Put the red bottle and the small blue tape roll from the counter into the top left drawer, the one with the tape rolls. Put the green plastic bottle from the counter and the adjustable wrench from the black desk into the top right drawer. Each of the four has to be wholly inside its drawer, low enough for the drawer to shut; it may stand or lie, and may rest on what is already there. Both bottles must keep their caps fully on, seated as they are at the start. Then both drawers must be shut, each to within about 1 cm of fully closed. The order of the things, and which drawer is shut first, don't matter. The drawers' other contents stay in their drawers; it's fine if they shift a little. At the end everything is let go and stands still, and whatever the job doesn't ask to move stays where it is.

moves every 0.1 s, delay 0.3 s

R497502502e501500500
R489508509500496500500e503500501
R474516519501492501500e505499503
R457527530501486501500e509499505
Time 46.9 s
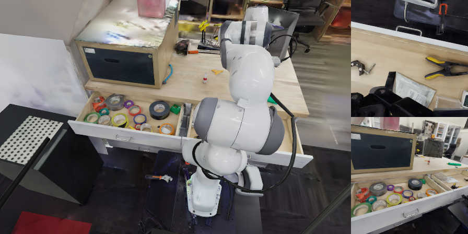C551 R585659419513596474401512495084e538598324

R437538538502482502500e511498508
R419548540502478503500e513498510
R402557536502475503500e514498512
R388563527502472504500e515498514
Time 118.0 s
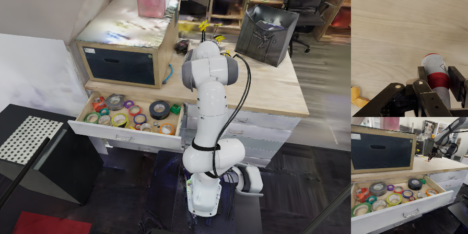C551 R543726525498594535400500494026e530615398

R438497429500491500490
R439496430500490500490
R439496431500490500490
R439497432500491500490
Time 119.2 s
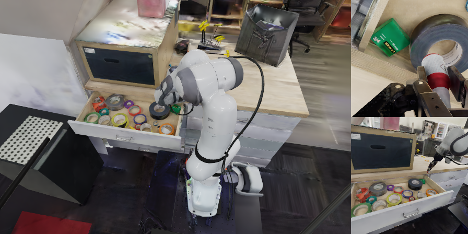C551 R488736472488594532406500466026e524602375

R503572509
R501564512
R499557513
R496547513
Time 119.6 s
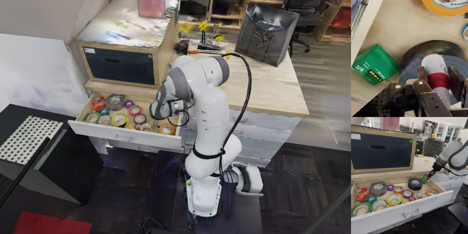C551 R487756468489594532406501466026e518609385

R496539512
R496529512
R496521511
R497513510
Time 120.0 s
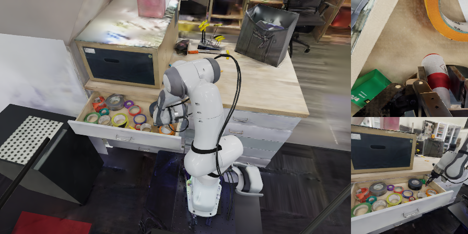C551 R488770468490594532406501466026e514618397

R497508509
R497505508
R498504508
R498503508
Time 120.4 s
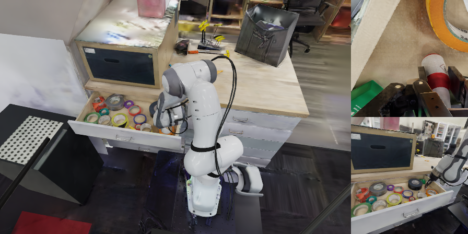C551 R487774469490594532406501467026e513622401

R499504507
R500503504500500500518
R500503502500500500518
R499501500500500500518
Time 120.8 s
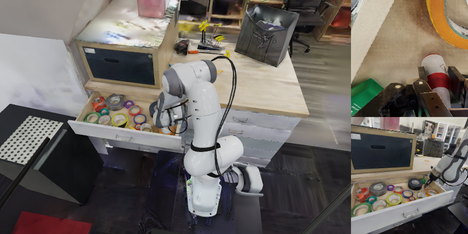C551 R487775470489594532406501466026e513623402

R499500499500500500517
R500499499500500500509
hold
hold
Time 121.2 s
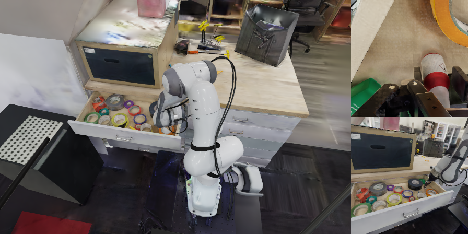C551 R487776471489594532406501466044e513624402

hold
hold
hold
hold
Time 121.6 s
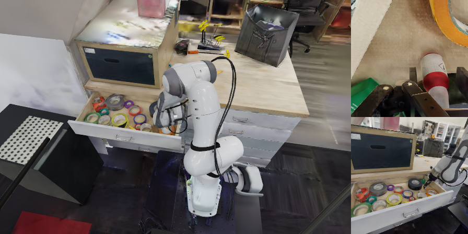C551 R487776471489594532406501466044e513623402

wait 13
R501492498498500499500
R501486497495500499500
R503466492489500496500
R504449488483500494500
R502429482479501492500
R496416477476502492500
R481426464480507494492
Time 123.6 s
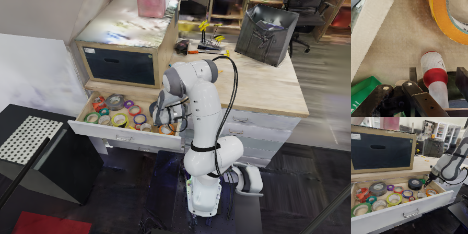C551 R488771470492596525406501465044e515618396

R471442454485511495492
R460469443491516495486
R454489436496519495491
R450500432499521495485
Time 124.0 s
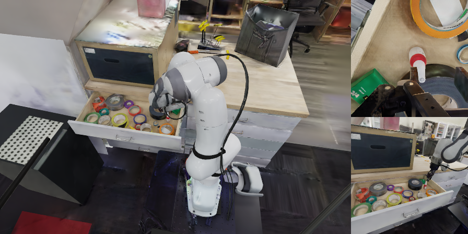C551 R484748462496600505405498469036e517606380

R449503432500522496491
R448500435502522497486
R447498439503522498492
R450499445504521499487
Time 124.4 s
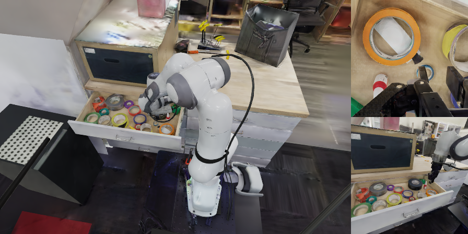C551 R467745441499600501401499486018e517602370

R453502450504520499493
R465516467504516499492
R475529482503513499500
R488542501503509498500
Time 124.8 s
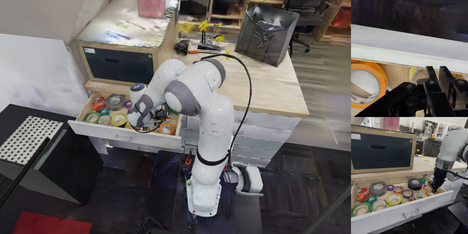C551 R450745421500600502400500506002e514601365

R496551514503506498500
R498545517502504498500
R497537518502503498500
R494523515501503499500
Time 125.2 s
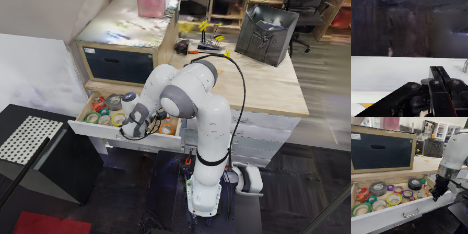C551 R445753415500600503401499514000e508603365

R492513512
R492507510
R492505508
R493505507
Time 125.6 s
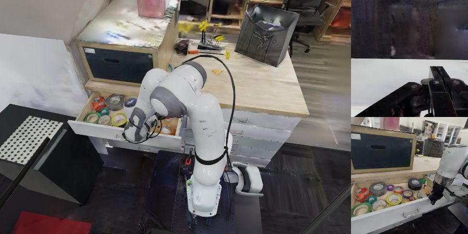C551 R446761418501600504401500516000e502607368

R495505506
R497505504
R498504502
hold
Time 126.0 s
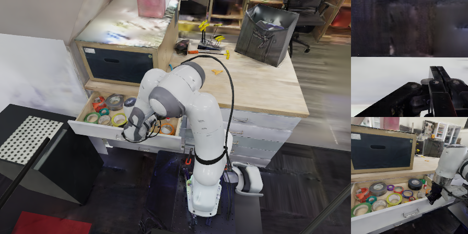C551 R445761419501600505401500516000e501608369

hold
hold
R501498499
R501498499
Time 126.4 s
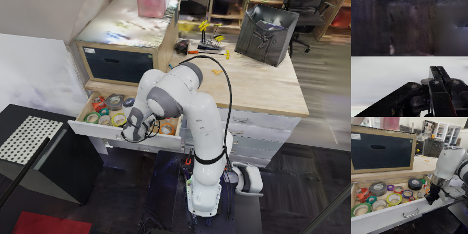C551 R444762420501600505401500517000e500609370

R501498499
R501498499
R501498499
R501498499
R501498499
R501498499
R501498499
R501498499
R502498499
R502499499
R502499499
R503500499
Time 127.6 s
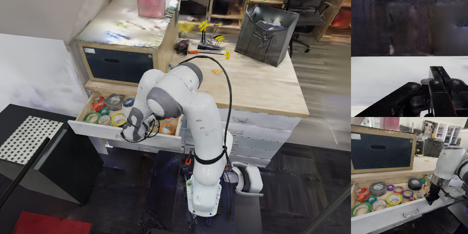C551 R444762420501600505402500517000e500609370

R502500499
R502500499
hold
hold
hold
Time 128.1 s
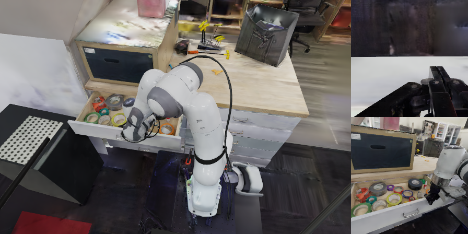C551 R444762420501600505402500517000e500609370

hold
R501500503
R501500505
R501500508
R502500511
R502500514
R501500516
R501500519501499499500
R500501522502498499500
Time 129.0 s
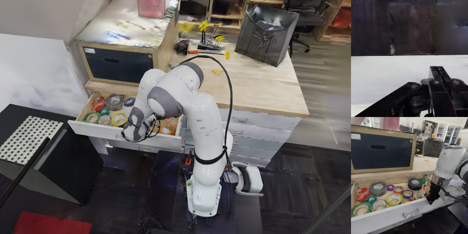C551 R445762421501600505402500518000e500609370

R501502528504498498500
R503503537505498498500
R505503550507498498500
R506504561509499498500
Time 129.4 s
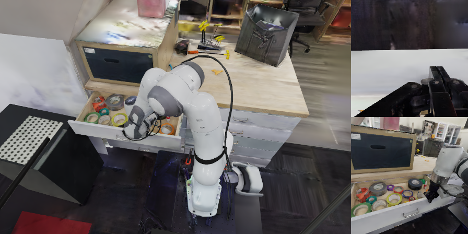C551 R446761423501600505402500519000e501609371

R508505572511499497500
R508506579513499497500
R508506585514499497500
R508507587515498498500
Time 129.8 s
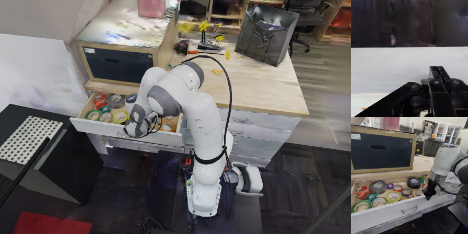C551 R448761432503599510402501518000e499610372

R508508587515498497500
R507508586515498497500
R507508584514497497500
R506508582514497497500
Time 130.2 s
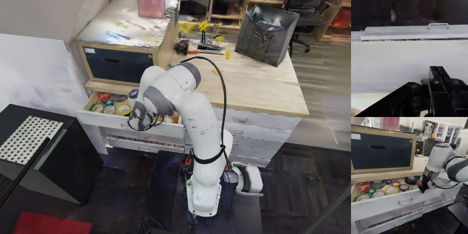C551 R452761451504598520402500519000e496614376

R505508577513497497500
R505509574513497497500
R504508568512496497500
R503508563511496497500
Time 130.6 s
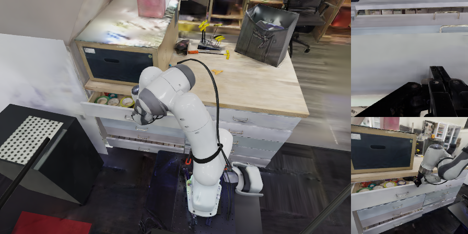C551 R455761470506595531402500521000e491620380

R502508556510496497500
R501508550509496497500
R499508543508496497500
R498508537507496498500
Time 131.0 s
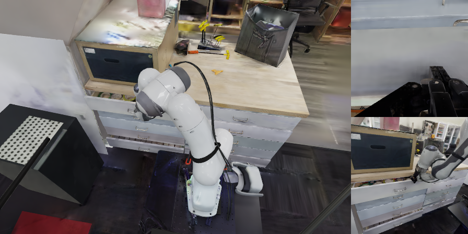C551 R457761484508592538402500521000e488626384

R497508531506496498500
R497508527505496498500
R496507522504496498500
R496507518503496499500
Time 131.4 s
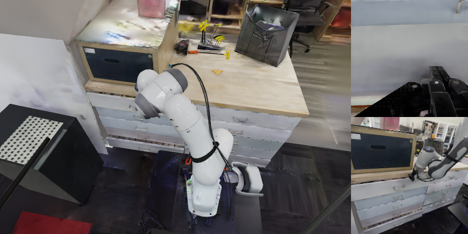C551 R458762492509590543402500521000e486629386

R496506516503496499500
R496506515503496499500
R496506515503496499500
R496506515503496499500
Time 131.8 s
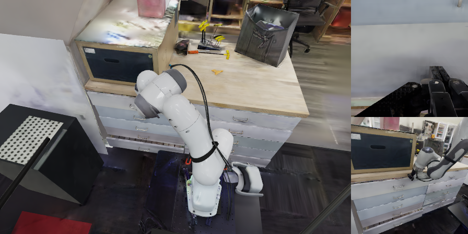C551 R459762493510590543402500521000e485631387

R496505514503496499500
R497505513502496499500
R497504511502497500500
R498502508
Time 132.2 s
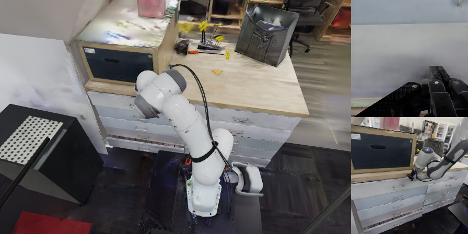C551 R458762494509589544402500520000e485632387

R498501504
R499500504
R500499504
R500499504
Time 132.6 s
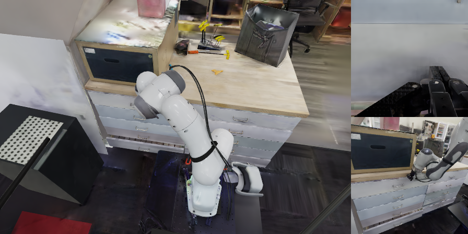C551 R458764496509589546402501517000e484633388

R499495498500500500514
R498492492500500500513
R496482476500500500540
R496474460500501500537
R495468448500501500540
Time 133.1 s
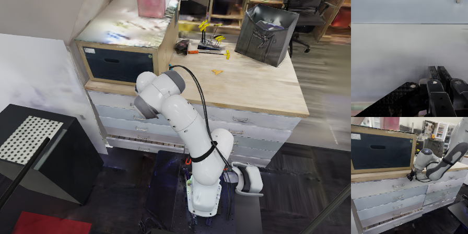C551 R457763496508588546401500517012e484633387

R495467438498502500540
R498474441497502501540
R503481448496503501540
R508489459495504501537
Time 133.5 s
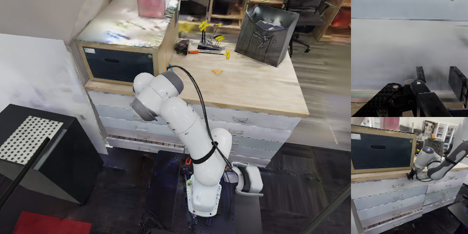C551 R454757492508587549401501515038e483630382

R510494468496504501529
R510497474496504500520
R509498476496504500511
R507499476496503500500
